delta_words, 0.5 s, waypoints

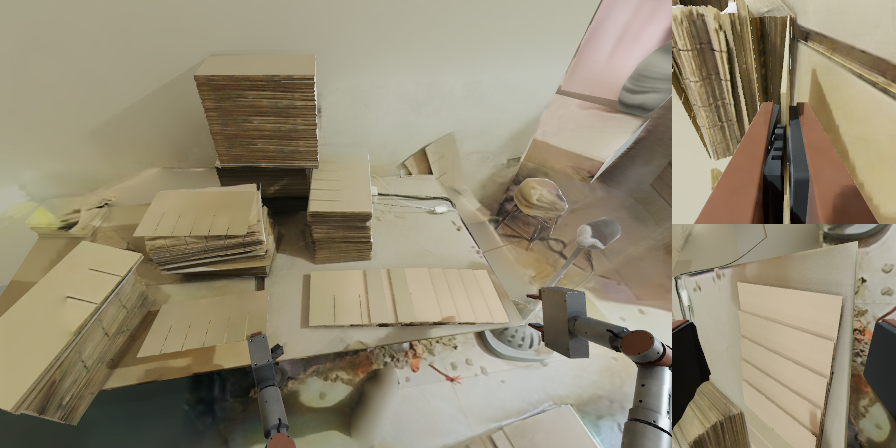R 529 754 440, -2 74 67, 3 67 -74, 68. L -200 795 381, -35 28 89, 5 96 -28, 3. Base. Camera 897, 0 70 71, 100 0 0

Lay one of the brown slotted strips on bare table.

R right 0 tipaway 0 L left 6 down 34 near 1 tipnear 1 tipright 1 close 3 B500500500
